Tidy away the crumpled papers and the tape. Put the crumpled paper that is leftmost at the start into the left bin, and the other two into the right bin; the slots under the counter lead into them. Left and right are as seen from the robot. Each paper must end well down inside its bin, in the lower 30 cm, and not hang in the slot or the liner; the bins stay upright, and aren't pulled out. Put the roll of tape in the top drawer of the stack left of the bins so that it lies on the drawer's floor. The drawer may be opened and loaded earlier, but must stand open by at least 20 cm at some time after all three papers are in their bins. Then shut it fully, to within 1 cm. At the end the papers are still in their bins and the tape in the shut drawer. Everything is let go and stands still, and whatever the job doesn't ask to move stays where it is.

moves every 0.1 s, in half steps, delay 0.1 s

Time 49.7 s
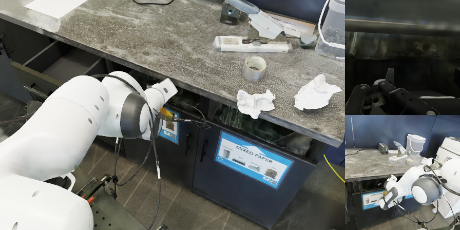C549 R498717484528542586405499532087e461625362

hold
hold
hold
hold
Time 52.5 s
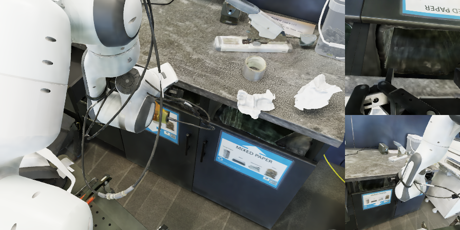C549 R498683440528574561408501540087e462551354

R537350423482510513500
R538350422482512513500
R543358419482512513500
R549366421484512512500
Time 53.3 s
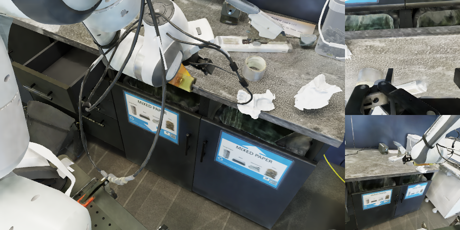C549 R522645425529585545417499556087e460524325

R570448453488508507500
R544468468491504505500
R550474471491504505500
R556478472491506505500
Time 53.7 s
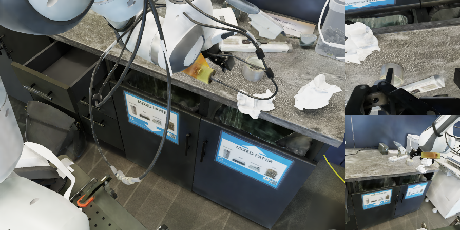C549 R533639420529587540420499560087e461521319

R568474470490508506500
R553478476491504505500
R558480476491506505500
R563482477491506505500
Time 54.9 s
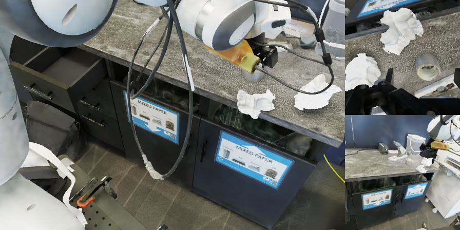C549 R558631413528592529429499570087e466523319

R523500491
R520502491495500503500
R520502491
R521502488495502503500
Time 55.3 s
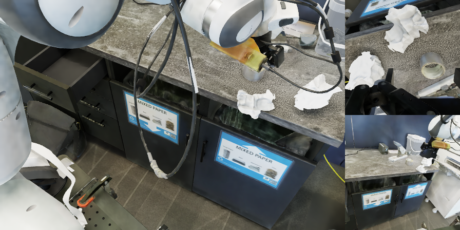C549 R561630412527592528429499571087e467523320

R515502489
R511504491
R505504493
R503504494
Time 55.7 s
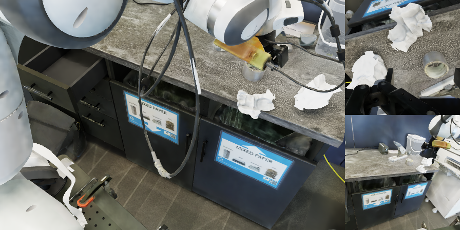C549 R563630412527592527430500571087e468524321

R500504493
R500504493
R500504493
R501504495
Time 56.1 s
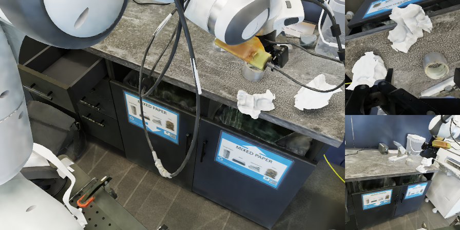C549 R563630411526593526430500571087e468524321

R501502497
hold
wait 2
R511522503497512506500
R520542507494526513500
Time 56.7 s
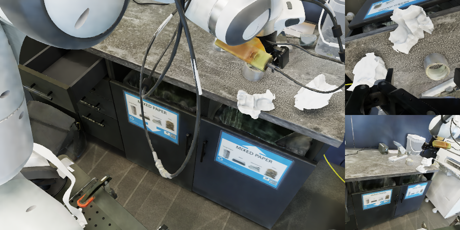C549 R563631411526593525430500572087e469525322

R532562511493540520500
R540572516491548521500
R546576520492552523500
R546576524492554523500
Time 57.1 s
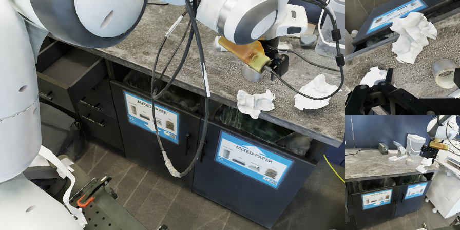C549 R566640411519597516445497583087e473530328

R547576526492554523500
R547576526492554523500
R542584524495546519500
R535590521496538514500
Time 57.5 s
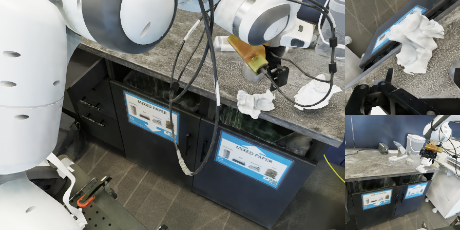C549 R571651413510599508466496594087e480540336

R526574517498528508500
R518576515500520504500
R510578513501514502500
R507558512503510501500
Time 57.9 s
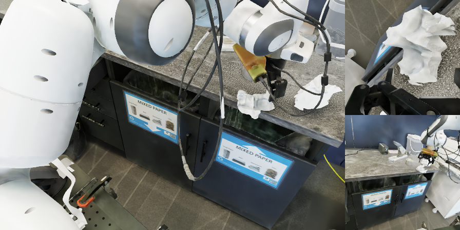C549 R573663414507600505474497597087e484549342

R509554511503508498500
R510552513505508497500
R508556514506508499500
R508562514506508499500
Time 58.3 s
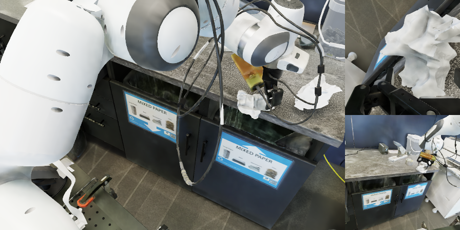C549 R573672414506600504475498597087e486554344

R510546513505508497500
R510526513505506497500
R508510514507506496460
R508498514507506496460
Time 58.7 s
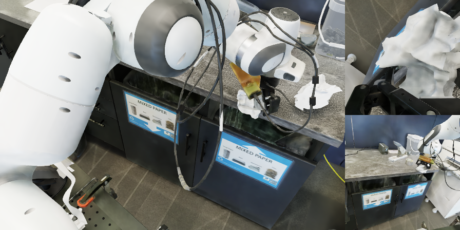C549 R574678414506600504475498597086e488557345

R506498510506508499460
R504500507506508499460
R502502503503506498460
R500506500502504499460
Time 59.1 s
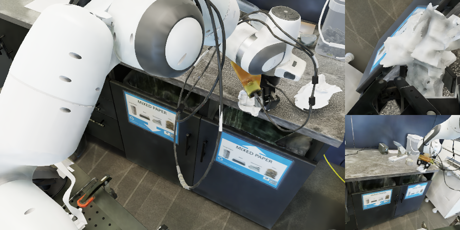C549 R575677416507600507477495597047e488557345

R497508495500504500460
R495510491498502501462
R495512491498502501464
R495512491498502501464
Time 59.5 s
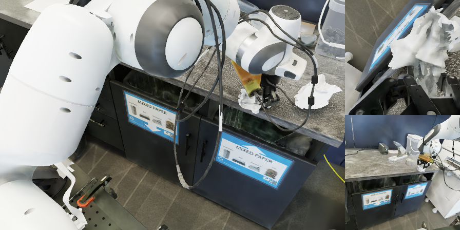C549 R575676416508599507478495597036e488557345

R495512491498502501464
R495512491
R495512491
R495512491
R495512491
R495486491
R495460491
R495432491
R493408492
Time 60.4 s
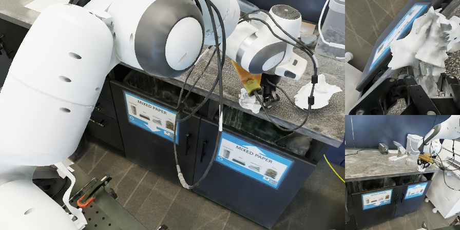C549 R576675417508599508478494597035e487556345

R491386489
R489374485
R487370482
R486372480493498500490
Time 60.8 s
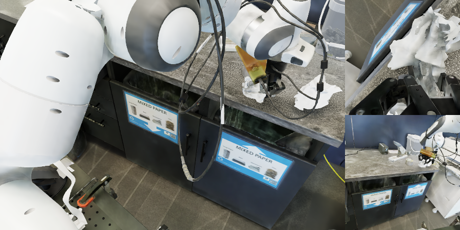C549 R576660418507599510479492597035e486550342

R486408480493498500490
R486442480493500500490
R486472480491500501490
R488488479490500499490
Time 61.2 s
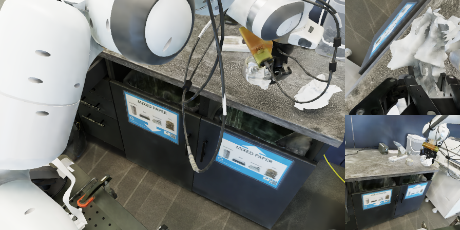C549 R576649418507599511478491597034e484545339

R488492479490500499490
R491490480490500499490
R491490484493500500490
R491490489
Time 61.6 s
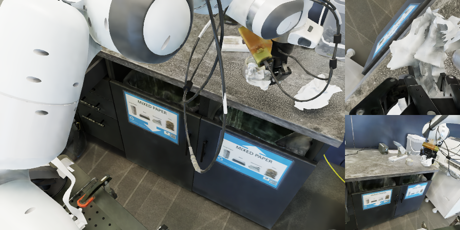C549 R575649416507599507478495597034e483545339

R493490492
R494494494
R498496497
hold
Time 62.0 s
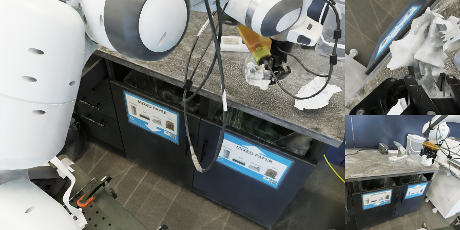C549 R575648415507600506478495598034e482544339

hold
hold
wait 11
R481504483506492487490
R462506462514484476490
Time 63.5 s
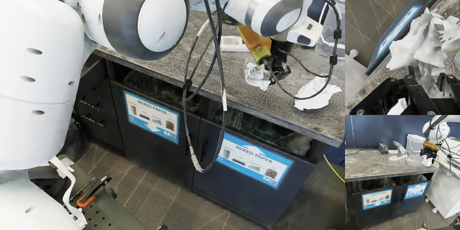C549 R575648415508599507478495597033e481542338

R455506459512484477490
R433502440514480473490
R424494428517478469490
R434492434514480473490
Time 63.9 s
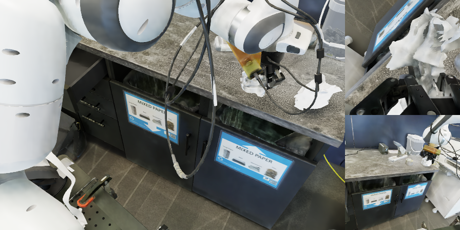C549 R571650411522596515470492595033e476536334

R425498426513478471490
R424502424516476468490
R438502437513480474490
R438522441511480475490
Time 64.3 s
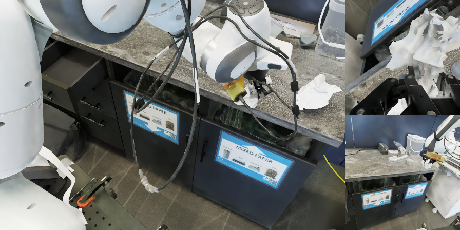C549 R562653403534591525460490591033e472529328

R445536449512478472490
R452542454512478472490
R463560459508480477490
R478574471505482481490
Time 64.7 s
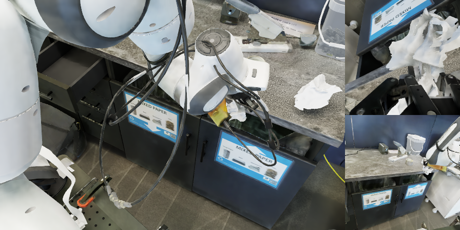C549 R553659397541585533450490586033e473529327

R490586483503482482490
R499570491504486486490
R502576496502488487490
R505580501500488488490
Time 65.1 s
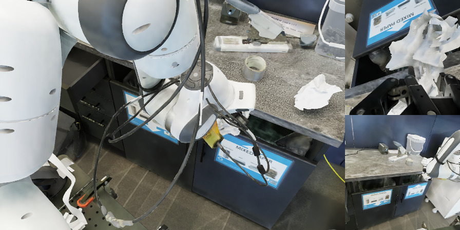C549 R550671394543582537444492583033e480535330

R507588508500488488490
R513574511500490488490
R517578513502490487490
R518584515502488487490
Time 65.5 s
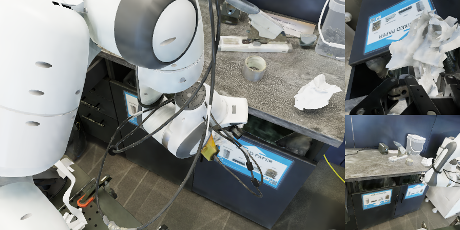C549 R549682394544581539441494580033e485544336

R515594514502486487490
R516578512502488487490
R525580520504490486490
R533580529504488484490
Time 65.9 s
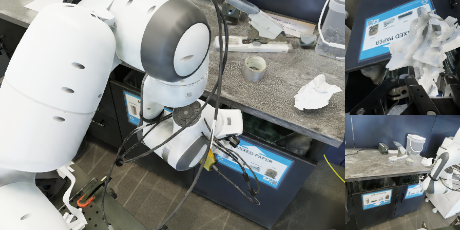C549 R548694394545579541437496577033e490555342

R537584536506488483490
R552574553509488479490
R564560567512490477490
R567542572513490479490
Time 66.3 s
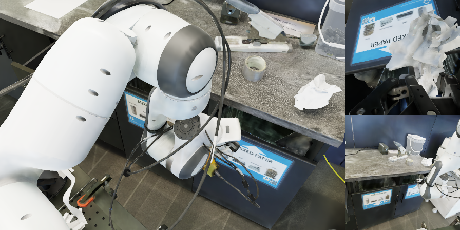C549 R552704400548576545433498574032e494568346

R573526578515492478490
R575516581516492477490
R571510575515494478490
R571514575516494477490
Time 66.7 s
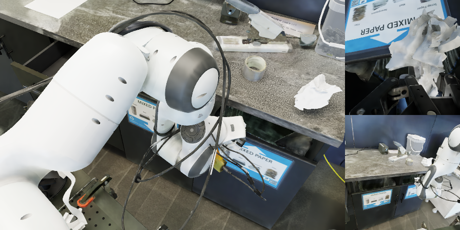C549 R560706410552569551431498573032e496579348

R572516576518496476490
R563518565515496478490
R564524567516498477490
R568526569518498476490
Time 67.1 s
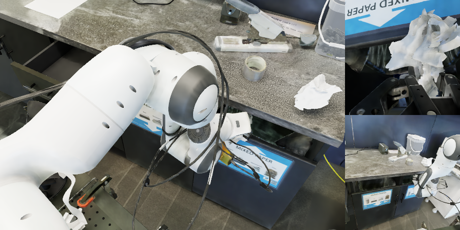C549 R568708420555562556430498571032e497590349

R558522556515500478490
R559524554515500478490
R557524550514502480490
R557524546514502480490
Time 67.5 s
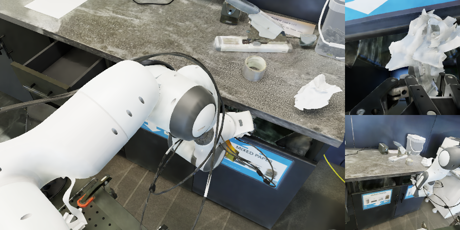C549 R574710429558554561429497570032e497601349

R546526531509502483490
R541530523505504485490
R538532517505504488490
R537528516503504489490
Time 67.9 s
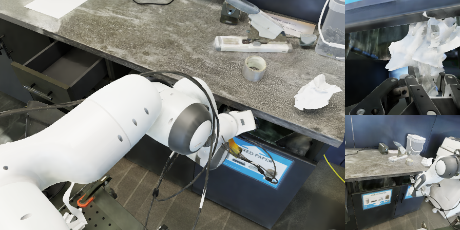C549 R578712434561548564429497570032e496611348

R533528513501504490490
R531526510501504490490
R528522509501502490490
R527518507501502490490
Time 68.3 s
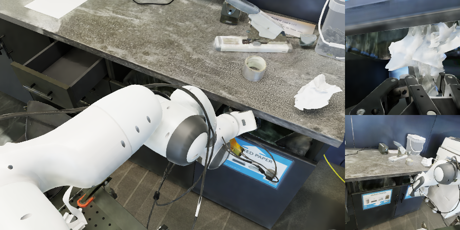C549 R581714437562546564429497570032e494619347

R527516507502502492490
R525512504502504492490
R521510500500504493490
R518508494500504493490
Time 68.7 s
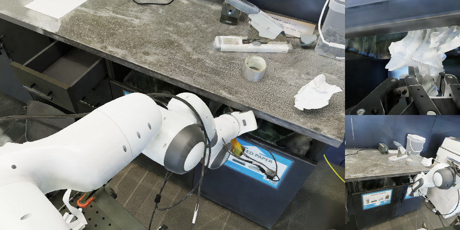C549 R582716439562544565429497570032e493624345

R517506493499504494540
R516504491499504494540
R516504491497502495540
R510504494498502497540
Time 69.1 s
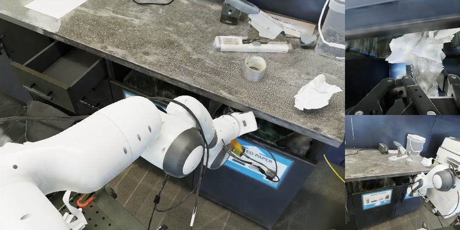C549 R583716438563543564429498571048e493626345

R505504497498500497539
R502502499499500498530
R500500500500500500521
R498500501500500500512
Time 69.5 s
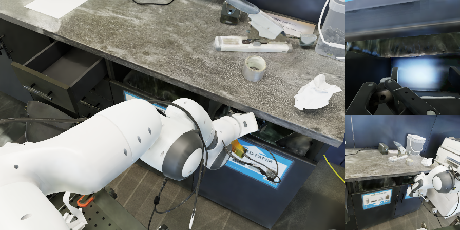C549 R584717438564543564430500571085e492628344

hold
hold
hold
hold
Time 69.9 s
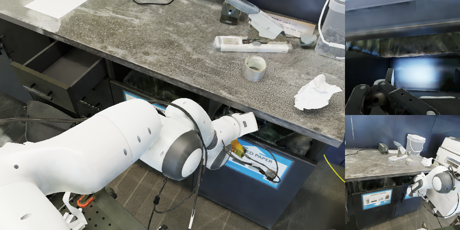C549 R584716438564542564430500571088e493626345

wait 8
R483490478496500505500
R465480456492500509500
R447466436487500514500
R449462444489500513500
R437454439487498517500
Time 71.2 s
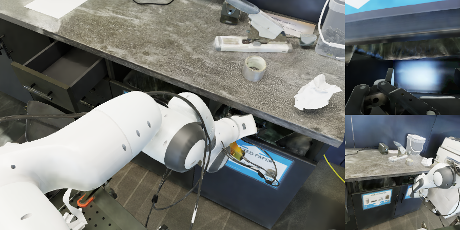C549 R582716432564546561431501572088e494618347

R425454435484498521500
R413452426483496522500
R420458438488496519500
R421452432488496519500
